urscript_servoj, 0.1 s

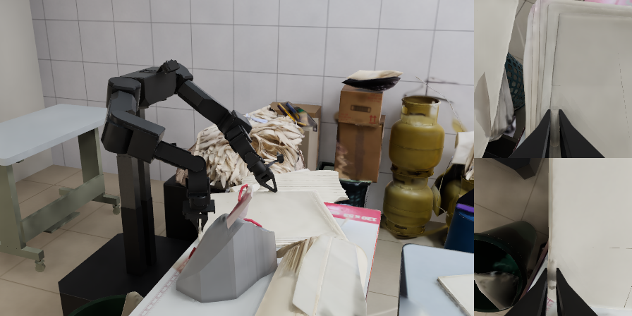R joints -78 59 100 -73 27 65 -32, 420 -452 36, -4 12 -99, 90 43 1, 8. L joints 60 9 -73 58 109 83 1, 560 -58 34, 58 14 -81, 40 -91 13, 9. Camera 993 -1667 769, -32 88 -34, 94 34 0
servoj([-1.3588, 1.0366, 1.7456, -1.2786, 0.4722, 1.1429, -0.5634]) # right
rq_move(234) # right
servoj([1.0476, 0.1608, -1.2677, 1.0192, 1.9074, 1.4530, 0.0210]) # left
rq_move(233) # left

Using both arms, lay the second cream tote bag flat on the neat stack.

servoj([-1.3596, 1.0433, 1.7337, -1.2986, 0.4475, 1.1625, -0.5347]) # right
rq_move(255) # right
servoj([1.0875, 0.1533, -1.2906, 1.0345, 1.9256, 1.4627, -0.0219]) # left
rq_move(255) # left
